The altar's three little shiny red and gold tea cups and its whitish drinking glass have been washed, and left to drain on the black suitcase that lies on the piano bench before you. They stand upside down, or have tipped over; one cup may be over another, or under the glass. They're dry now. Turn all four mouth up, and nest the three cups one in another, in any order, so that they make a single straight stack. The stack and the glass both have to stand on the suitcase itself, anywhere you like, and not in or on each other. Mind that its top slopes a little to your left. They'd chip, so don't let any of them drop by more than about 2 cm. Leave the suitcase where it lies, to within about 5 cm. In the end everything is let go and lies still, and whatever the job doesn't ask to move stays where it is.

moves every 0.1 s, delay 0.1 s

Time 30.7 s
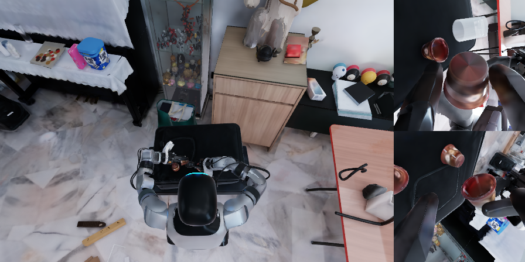C558 R492749355429566525430435471068e562712320 L486753363589545507545413482041e444717321

R502493505512489494500 L502496500491502495490
R502494506509491495500 L500498500493501496490
R502495506505496498500 L498499501496500498490
R503497507 L497500501
R502497506 L497499501
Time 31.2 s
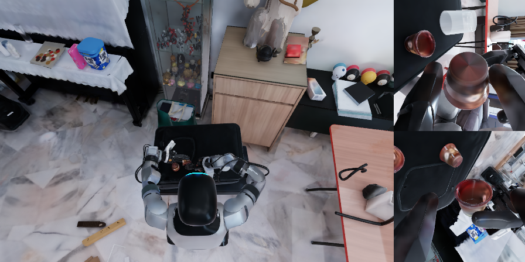C558 R492748354430568522431444454068e561710322 L487753362592540501540409490041e450713326

R502497506 L500497502
R502497506 L500497502
R502497506 L499497502
R502497506 L499497502
R502497505 L500497502
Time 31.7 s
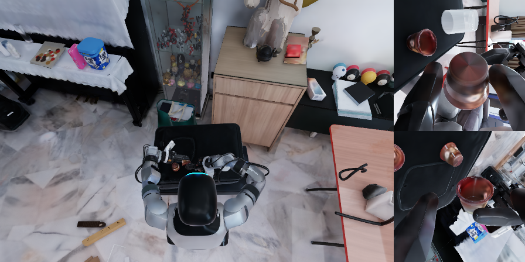C558 R492747355430567523431444454068e561710322 L487753363591540501540409490041e450713326

R501498503 L501498501
hold
hold
hold
hold
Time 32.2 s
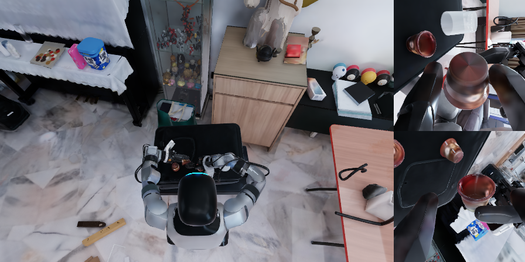C558 R492747356430567524431444455068e561710322 L487752363592540501540409489041e450712326

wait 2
R496501502
R493502503
R491503504501501500500
R494502503
R494503503
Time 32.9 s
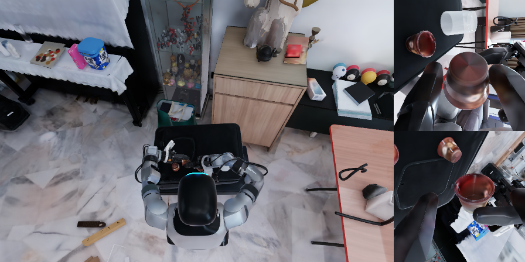C558 R490747357429566525431442456068e559711323 L487752363592540501540409490041e450713326

R494505503
R493505503
R494504504
R494503503
R495502502
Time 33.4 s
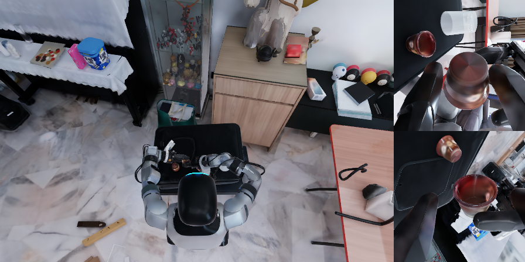C558 R488749358429566525431443456068e557712324 L487752363592540501540409490041e450713326

R495502501
R495502501
R494503502
R494503502
R494503502
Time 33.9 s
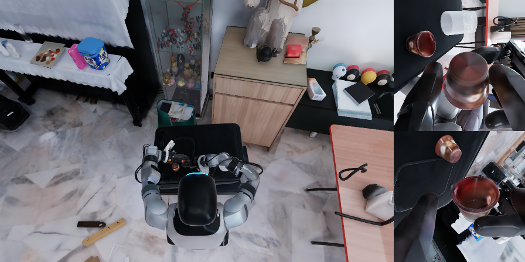C558 R486750359430566525431443456068e555713324 L487752363592540501540409490041e450713326

R495503501
R495502501
R495503501
R495503501
R495503502
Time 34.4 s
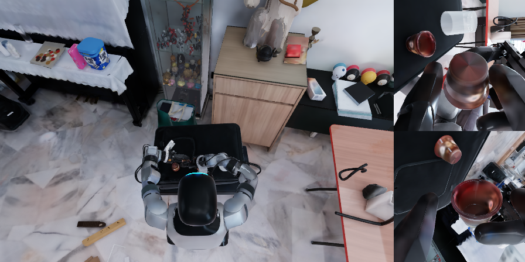C558 R485752359430566525431443457068e554713325 L487752363592540501540409490041e450713326

R495502501
R496501500
R497500500
R498499500
R498499499
R498499499
hold
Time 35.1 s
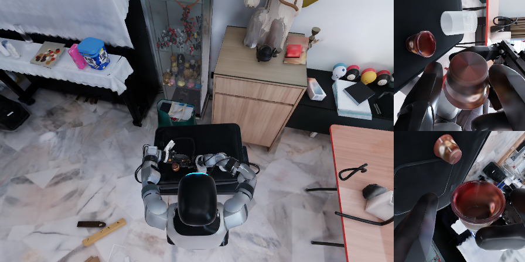C558 R484752360430567525430443456068e553714325 L487752363592540501540409490041e450713326

hold
hold
R499500499500500500468
R499500499500500500468
R500500500500500500481
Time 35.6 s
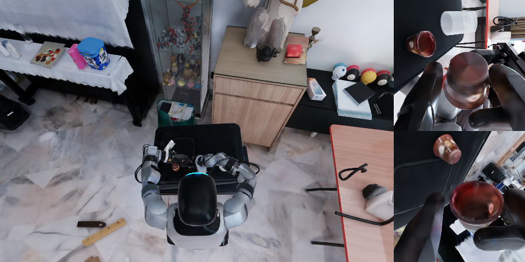C558 R483752359430566525431444455048e553714325 L487752363592540501540409490041e450713326

R500500500500500500489
R500500500500500500489
R500500500500500500489
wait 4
L500500500500500500520
L500500500500500500520
L500500500500500500514
